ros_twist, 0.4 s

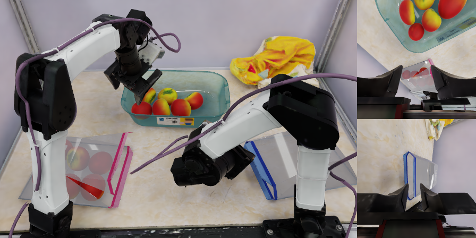R 185 -185 88, 73 -53 -44, 9 -56 82, 35. L 386 138 180, 38 -5 -92, -62 -75 -21, 86. Camera -332 30 750, 72 -4 -69, -6 -100 0

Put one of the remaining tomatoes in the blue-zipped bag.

right_twist: {linear: {x: 0.000, y: 0.000, z: 0.000}, angular: {x: 0.00, y: 0.00, z: 0.00}}
right_gripper: {position: 0.036}
left_twist: {linear: {x: 0.114, y: -0.014, z: -0.104}, angular: {x: -0.02, y: 0.29, z: -0.34}}
left_gripper: {position: 0.086}
